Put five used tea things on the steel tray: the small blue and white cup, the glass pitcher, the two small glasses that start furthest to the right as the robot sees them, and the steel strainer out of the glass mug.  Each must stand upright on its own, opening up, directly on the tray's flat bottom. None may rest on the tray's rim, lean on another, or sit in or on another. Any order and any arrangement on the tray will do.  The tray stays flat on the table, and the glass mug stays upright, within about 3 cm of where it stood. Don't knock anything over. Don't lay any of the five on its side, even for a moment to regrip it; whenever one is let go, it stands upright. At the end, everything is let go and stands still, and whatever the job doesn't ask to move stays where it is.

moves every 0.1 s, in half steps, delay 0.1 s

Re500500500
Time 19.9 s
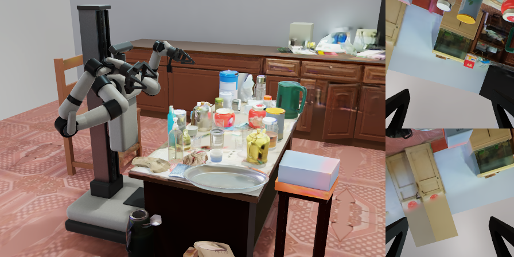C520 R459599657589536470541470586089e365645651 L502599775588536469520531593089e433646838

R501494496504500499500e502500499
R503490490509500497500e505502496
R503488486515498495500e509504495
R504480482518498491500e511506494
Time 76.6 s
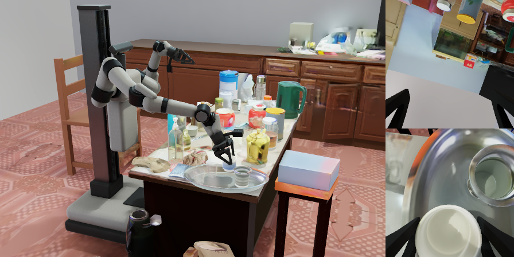C520 R545679631552584486473500404061e445613655 L502599775588536469520531593089e433646838

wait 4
R502510499
R501524497501502497500
R501534496
R495544498
R497532499e509502512
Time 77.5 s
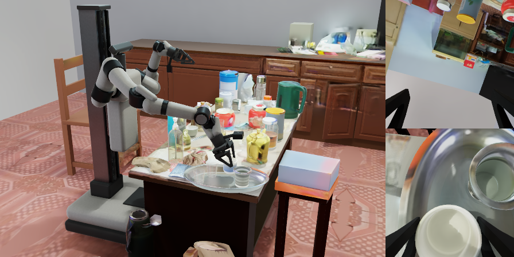C520 R545684630553584485473501404061e445614655 L502599775588536469520531593089e433646838

R499522503e509494514
R501508504498500501518
R504500505500500500519
R499502503500500500513
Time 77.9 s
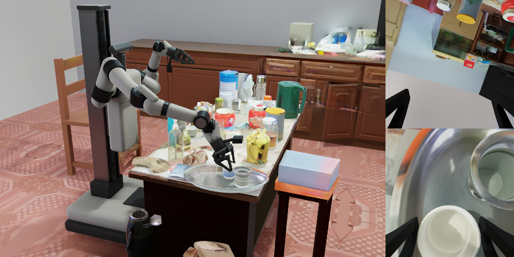C520 R545686630553583485473501404071e446614656 L502599775588536469520531593089e433646838

R496508499
R496508499
R496508501
R495506498
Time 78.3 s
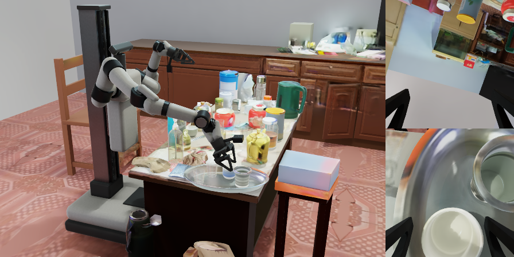C520 R546685631554583486473501404078e446614656 L502599775588536469520531593089e433646838

R495504498
R497504499
hold
hold
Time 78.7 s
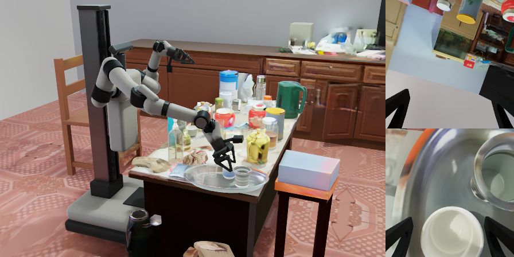C520 R546686631553583486473501404078e446614656 L502599775588536469520531593089e433646838

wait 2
R500488500
R500474500
R501450504500498500500
R501430504498496501500
R499428522497492499500e487450500
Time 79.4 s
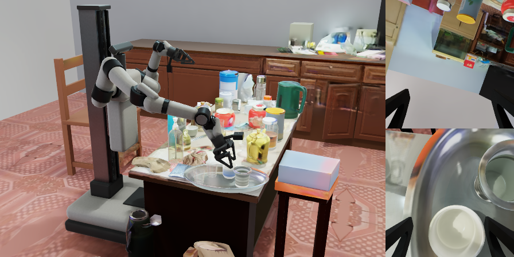C520 R546681633553584487474502403078e445611656 L502599775588536469520531593089e433646838

R499436543497486499500e483450500
R502444582497474497500
R501450608498466494500
R498468628499456496511
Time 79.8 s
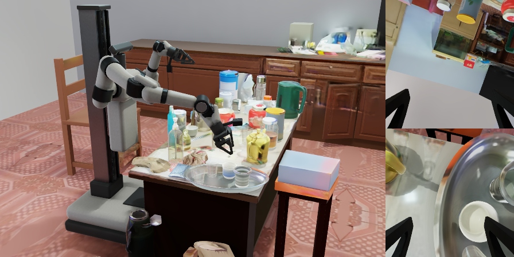C520 R545670646555583494489501401078e442603656 L502599775588536469520531593089e433646838

R497476633498450494511
R497486639500444494507
R499488643502440493500e504478516
R499494643501440496500e514484521
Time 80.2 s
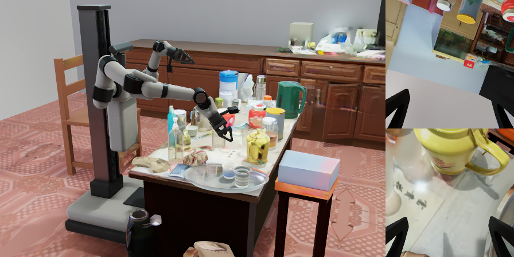C520 R544667673555582515525501403089e441600656 L502599775588536469520531593089e433646838

R499496651501440496500
R500496666504442494500
R497502661502448495500
R493506656501456497500
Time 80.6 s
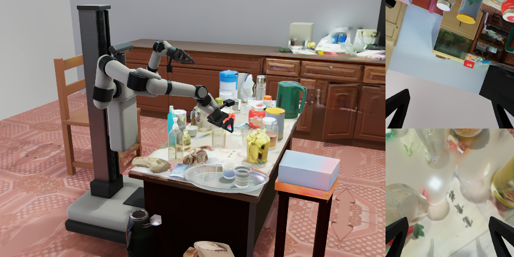C520 R544668702548580536560500420089e445598661 L502599775588536469520531593089e433646838

R492504660503462497500
R493500662503478497500
R491500658502490499500
R489498653
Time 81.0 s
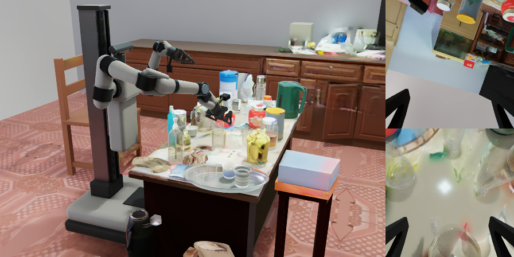C520 R542669732541579546575499434089e453601670 L502599775588536469520531593089e433646838

R493492645
R494496619e535530566
R494498600e528526560
R496500565
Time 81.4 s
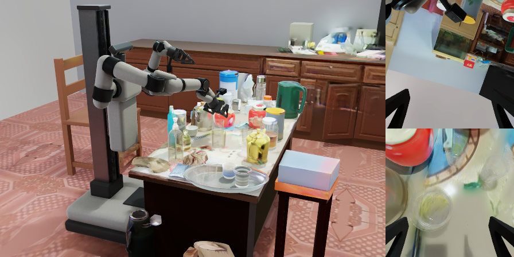C520 R540668758540579547576500435089e460605683 L502599775588536469520531593089e433646838

R499498543
R503496520
R504496505
R504496499
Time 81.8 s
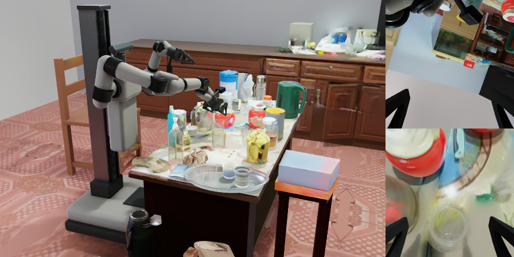C520 R539669766540579547577499436089e462607689 L502599775588536469520531593089e433646838

R504496499
R504496499
R504496499
hold
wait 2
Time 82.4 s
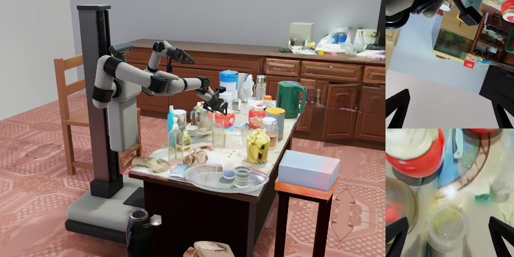C520 R540668766540579547576499435089e462608689 L502599775588536469520531593089e433646838

R501510502
R499520504
R499540504
R499556504497502499500
R499558503
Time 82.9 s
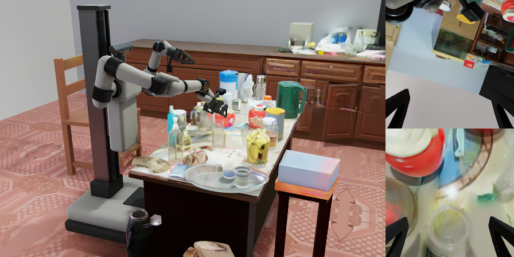C520 R540673766540579546575500434089e463610689 L502599775588536469520531593089e433646838

R499546503
R501530502
R500524500
R499512503502498499494
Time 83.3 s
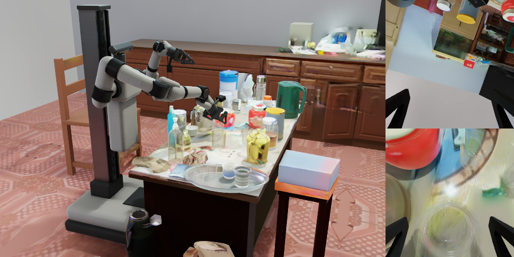C520 R540681766541579545575500433089e463614691 L502599775588536469520531593089e433646838

R497506503502498499494
R499504503500498500488
R499504503500498500488
R498504501500498500488
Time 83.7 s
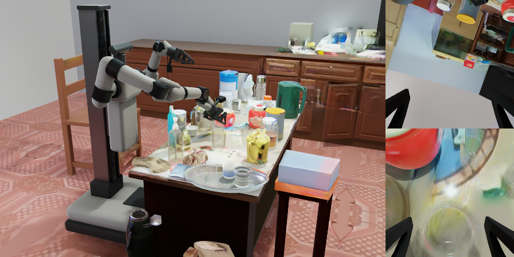C520 R540682766541579546574500433076e463615691 L502599775588536469520531593089e433646838

R496504501500498500488
R498502501500498500488
R498502501500498500488
R498502501500498500494
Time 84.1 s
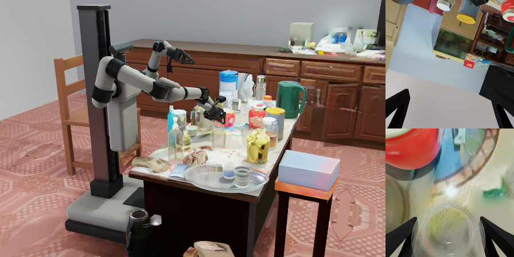C520 R540682767541579546575500434067e463615691 L502599775588536469520531593089e433646838

R498502501500500500494
R499502498500500500494
R499502498500500500504
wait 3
R498490501
R498476501
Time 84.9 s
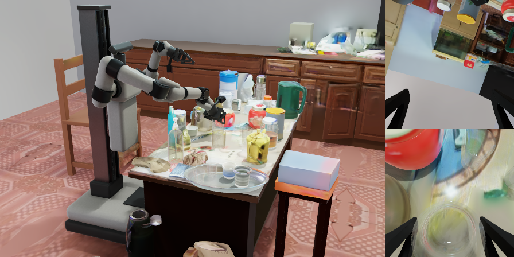C520 R540682767541579547575500434067e463615691 L502599775588536469520531593089e433646838

R500458494
R506444481
R511426454
R508416433
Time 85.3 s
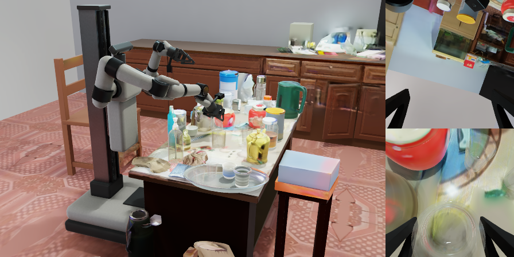C520 R538676766539579547576500436067e462611688 L502599775588536469520531593089e433646838

R505408402
R502404382
R501418361499510498500
R500432353499516496500
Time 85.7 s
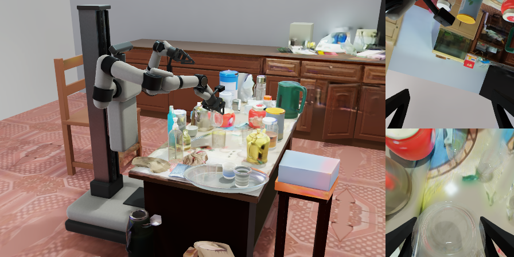C520 R537659744540579546576500435067e454600673 L502599775588536469520531593089e433646838

R496456348499524498500
R494468347501528497500
R495478345501532497500
R497486339499536496500
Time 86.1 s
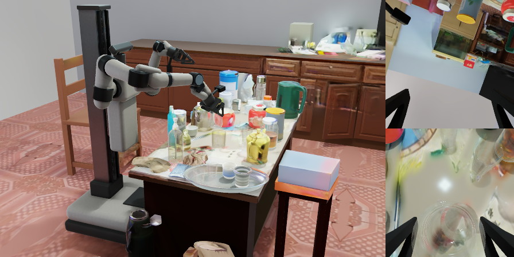C520 R534656719545580540566501425067e443595660 L502599775588536469520531593089e433646838

R498492341499536496500
R495496346499536496500
R497494346499538496500
R499494345499538496500
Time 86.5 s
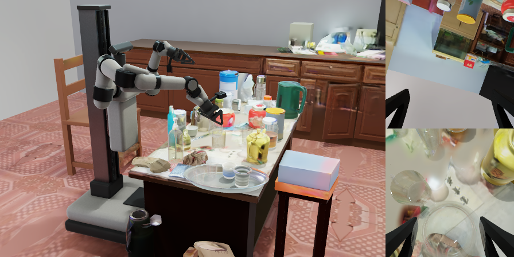C520 R532656685554580527544501410067e430593651 L502599775588536469520531593089e433646838

R502492340501536496500e461506474
R500490336499534496500e467508478
R501488338499528496500
R503486344499522498500
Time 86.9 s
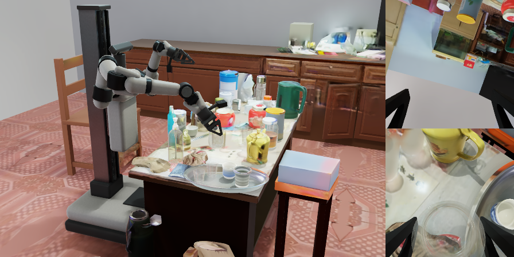C520 R532658658558580515525500403067e424594647 L502599775588536469520531593089e433646838

R504494346501514497500
R503500350501506497500
R502520370
R505530392
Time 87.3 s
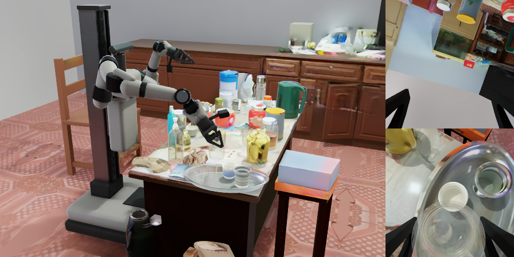C520 R531660627559580510517500401067e424597645 L502599775588536469520531593089e433646838

R510542439
R514550467
R512538485
R510524492
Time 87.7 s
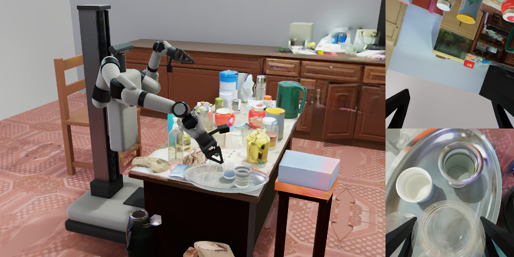C520 R530672613558581510517501401067e427603645 L502599775588536469520531593089e433646838

R511500496
R511488496
R511482496498502494500
R511480496498502494500
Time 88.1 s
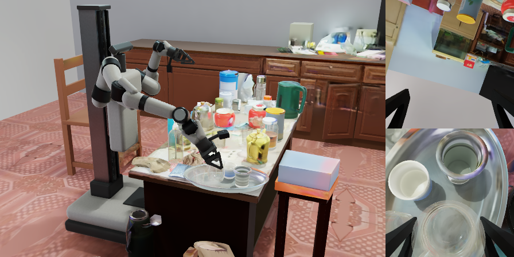C520 R530675614558581511517501401067e428605645 L502599775588536469520531593089e433646838

R511482494
R511482496
R509484495
R505490496
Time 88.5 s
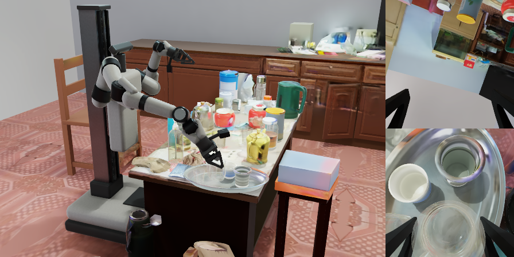C520 R531673613559580510517500401067e428605645 L502599775588536469520531593089e433646838

R503494497
R501496497
hold
hold
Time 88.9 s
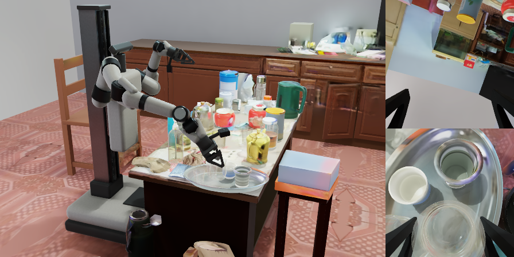C520 R531672613560579510516500401067e428605645 L502599775588536469520531593089e433646838

hold
R503508501
R503516503
R504532505
R502544506
R499542504
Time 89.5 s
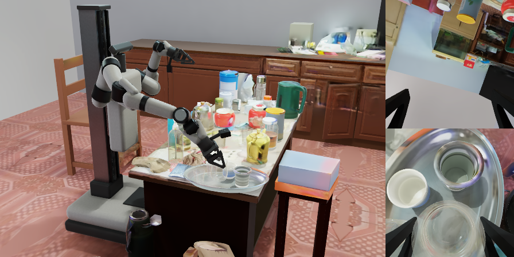C520 R533675613561579510516499401067e429606645 L502599775588536469520531593089e433646838

R499532503
R500520500
R500516500
R498512501500500500516
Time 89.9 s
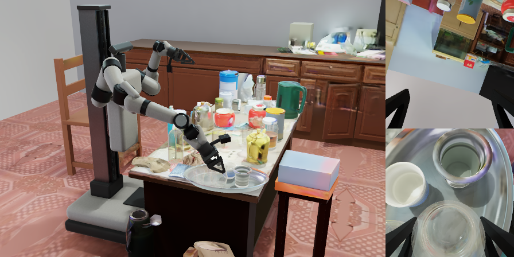C520 R533680614561579510516500401067e430609645 L502599775588536469520531593089e433646838

R498508501500500500516
R496508501501500502511
R496508501
R496508501
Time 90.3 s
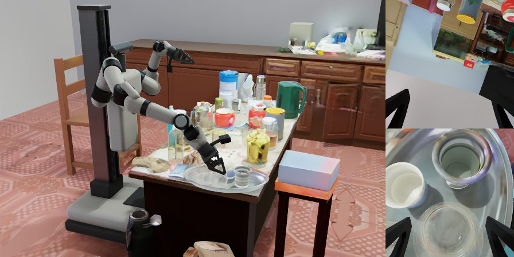C520 R533680614561579509516499401082e430609645 L502599775588536469520531593089e433646838

R496506501
R498504501
R498506501
R498504501
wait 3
R500490500
R500480500
R498454501
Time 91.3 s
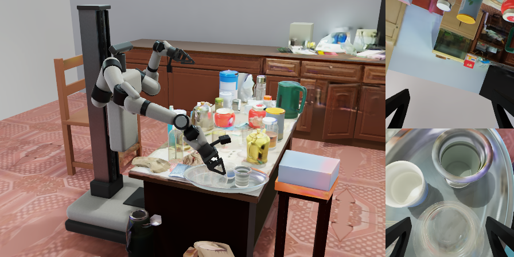C520 R533680614561579510516500401082e430608645 L502599775588536469520531593089e433646838

R498434501
R492412513
R474406511
R466416512
